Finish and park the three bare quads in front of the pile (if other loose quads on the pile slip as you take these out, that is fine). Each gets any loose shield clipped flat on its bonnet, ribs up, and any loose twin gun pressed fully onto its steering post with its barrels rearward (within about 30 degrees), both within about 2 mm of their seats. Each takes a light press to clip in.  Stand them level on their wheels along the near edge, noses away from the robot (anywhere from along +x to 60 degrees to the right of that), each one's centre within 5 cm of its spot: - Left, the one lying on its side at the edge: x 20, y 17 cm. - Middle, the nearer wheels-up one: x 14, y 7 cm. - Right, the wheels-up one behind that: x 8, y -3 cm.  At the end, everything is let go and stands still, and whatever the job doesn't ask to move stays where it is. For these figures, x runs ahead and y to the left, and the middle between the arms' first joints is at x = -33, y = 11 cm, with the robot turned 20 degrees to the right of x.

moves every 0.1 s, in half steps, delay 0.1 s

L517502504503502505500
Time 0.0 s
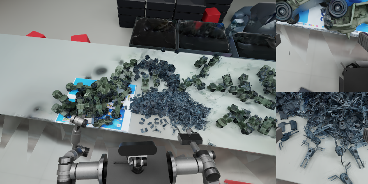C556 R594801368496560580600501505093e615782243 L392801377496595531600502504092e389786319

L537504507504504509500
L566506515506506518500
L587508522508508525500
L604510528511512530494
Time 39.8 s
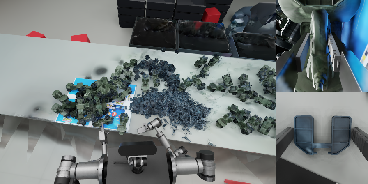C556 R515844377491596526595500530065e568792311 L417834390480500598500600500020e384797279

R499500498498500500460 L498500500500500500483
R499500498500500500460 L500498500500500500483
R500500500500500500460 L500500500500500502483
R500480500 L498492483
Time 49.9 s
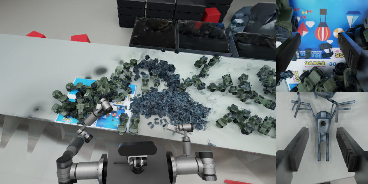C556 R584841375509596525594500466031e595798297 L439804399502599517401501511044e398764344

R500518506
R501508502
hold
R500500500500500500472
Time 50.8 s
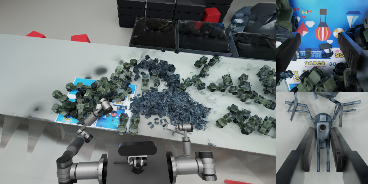C556 R584844375508597525594501466018e596798297 L439804399502599517401501511044e398764344

R498458501
R456448512502498500490
R414450522502494500490
R390456528500492500490
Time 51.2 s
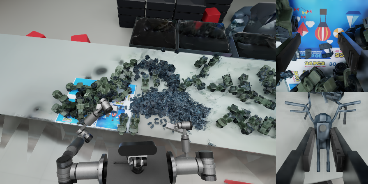C556 R578836376508597524594500467018e591797303 L439804399502599517401501511044e398764344

R379462531500492500490
R375464530500492500490
R377464529500492500490
R375462530502490500490
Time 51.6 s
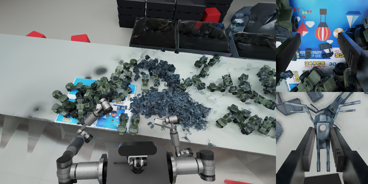C556 R553828382506597524596501472018e575792314 L439804399502599517401501511044e398764344

R375462528502490500490
R377464529500492498490
R377464529500492498490
R375460530500492500490
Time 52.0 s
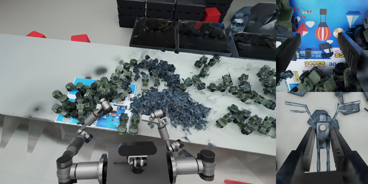C556 R526821389505597525598500478018e558782324 L439804399502599517401501511044e398764344

R375460530500492500490
R382464528502492500490
R395468525502492500490
R436496515
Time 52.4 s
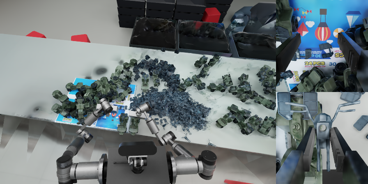C556 R501814395504597526599500484017e544768331 L439804399502599517401501511044e398764344

R471522507
R491518504
hold
hold
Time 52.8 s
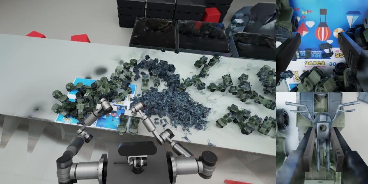C556 R494816396504597525599500485017e540762332 L439804399502599517401501511044e398764344

hold
R497508497502502499490
R493516496505506497490
R495520497
R498520500
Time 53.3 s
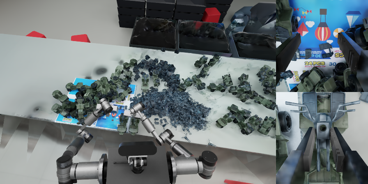C556 R493817396504596528598501483017e540762331 L439804399502599517401501511044e398764344

R500518500
R500518500
R500510500
hold
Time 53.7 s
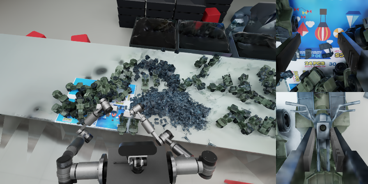C556 R492821396504596528599501483017e540763330 L439804399502599517401501511044e398764344

hold
hold
R502500500500500500519
R502498500500500500519
R500480500500500500514
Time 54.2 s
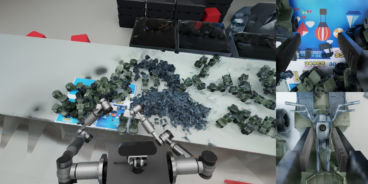C556 R492821396504596528598500483028e540763330 L439804399502599517401501511044e398764344

R500462500
R513438507496504516500
R522418512494506533500
R540408522488512555508 L517504496
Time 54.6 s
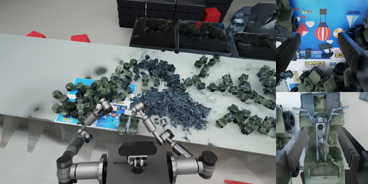C556 R494811397498596526598508481035e542763332 L439804399502599517401501511044e398764344

R549402525482514570508 L535506492502500500500
R555400528480514573506 L564512485
R558400531481516574500 L588518479
R551408527483514566500 L605520475
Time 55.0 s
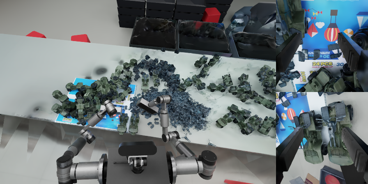C556 R504790402452586517580551468045e553767338 L450805397502598518401500511044e405765344

R546418524485512558500 L614522473
R532440518489510543500 L616522472
R522462512493506527500 L616520472
R509482504499502512500 L607524475
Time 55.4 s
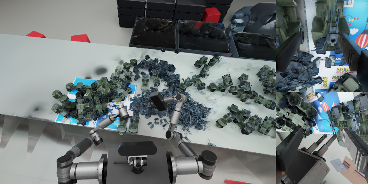C556 R512775407424564515553573456045e559767341 L473810391502598518401500511044e421765342

R502496500 L598528479
L566544490e557512469
L532558502e533524467
L514556503
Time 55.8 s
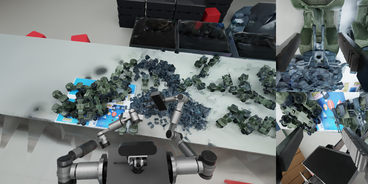C556 R512773407422561515550575456045e560767342 L491818389503598518401500512044e434765338

L505544505
L501522502
L501504502
hold
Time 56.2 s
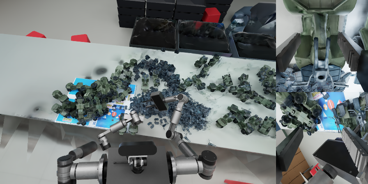C556 R512773407422561515550575456045e560767342 L492826389502598517401500511044e436767336

Le502508492
Le502508492
hold
hold
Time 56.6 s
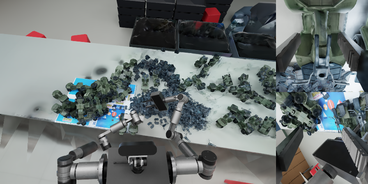C556 R512773407422561515550575456045e560767342 L492825390503598518401501512044e436767335

hold
L499514504502502499491
L498528508503502497491
L497528505500502498490
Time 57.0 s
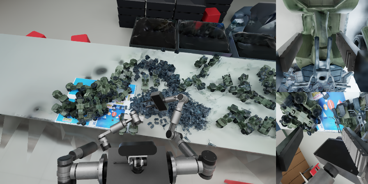C556 R512773407422561515550575456045e560767342 L492828390504598519401502512037e435769335

L499518504500502498493
L500508502e507508487
Le511506488
L500500500500500500469
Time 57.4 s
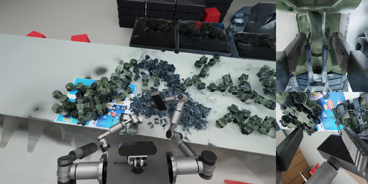C556 R512773407422561515550575456045e560767342 L491831391505598519401502513031e435770333

L500500500500500500469
L500500500500500500480
L500500500500500500483
L500500500500500502483
